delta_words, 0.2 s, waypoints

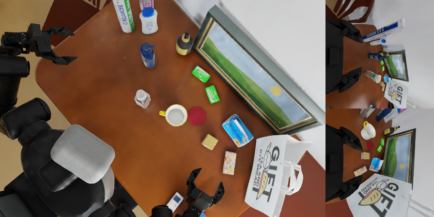R 195 1313 -86, 47 58 66, 83 -3 -56, 92. L -349 1213 425, 81 57 14, 18 -1 -98, 92. Camera 1530, 0 99 14, 100 0 0

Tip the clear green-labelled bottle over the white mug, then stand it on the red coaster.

L right 100 down 100 near 60 tipnear 1 cw 22 tipright 1
